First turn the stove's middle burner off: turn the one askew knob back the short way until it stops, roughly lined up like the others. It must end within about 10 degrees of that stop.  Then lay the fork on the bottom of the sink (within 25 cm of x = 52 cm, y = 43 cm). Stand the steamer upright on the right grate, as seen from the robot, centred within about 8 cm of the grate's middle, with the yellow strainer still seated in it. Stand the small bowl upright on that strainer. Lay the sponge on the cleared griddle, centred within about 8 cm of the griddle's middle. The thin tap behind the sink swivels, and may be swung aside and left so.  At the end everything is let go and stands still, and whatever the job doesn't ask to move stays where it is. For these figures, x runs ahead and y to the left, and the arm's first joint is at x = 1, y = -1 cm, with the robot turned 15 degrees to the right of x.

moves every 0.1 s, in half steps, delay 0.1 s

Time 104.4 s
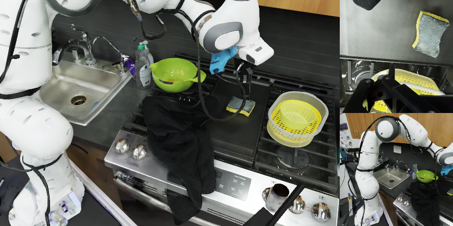C542 R569645439523597509522486597076e450540394

R503498503
hold
hold
hold
hold
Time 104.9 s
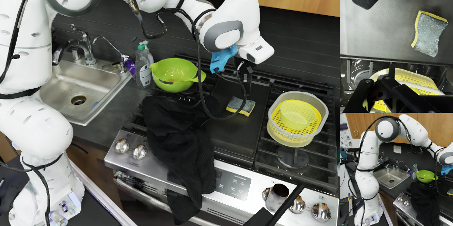C542 R570644439523597509522486597076e450540394

hold
hold
hold
hold
hold
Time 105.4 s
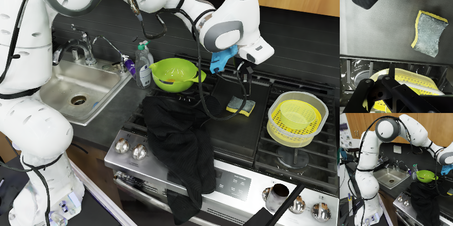C542 R570645439523597509522486597076e450540394

hold
hold
hold
hold
hold
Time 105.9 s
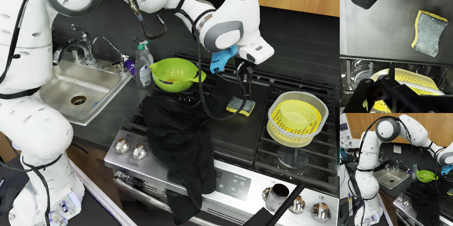C542 R570645439523597509522486597076e450541394

done
